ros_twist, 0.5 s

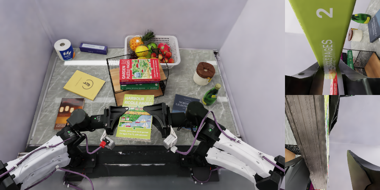R 118 -35 308, -2 100 -9, 5 9 99, 64. L 142 52 279, 7 -100 6, -9 -7 -99, 22. Camera -187 9 973, 51 -3 -86, -2 -100 3

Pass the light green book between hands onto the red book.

right_twist: {linear: {x: 0.063, y: -0.141, z: -0.088}, angular: {x: -0.24, y: -0.07, z: -0.59}}
right_gripper: {position: 0.064}
left_twist: {linear: {x: 0.036, y: 0.003, z: -0.002}, angular: {x: 0.03, y: 0.14, z: 0.17}}
left_gripper: {position: 0.000}
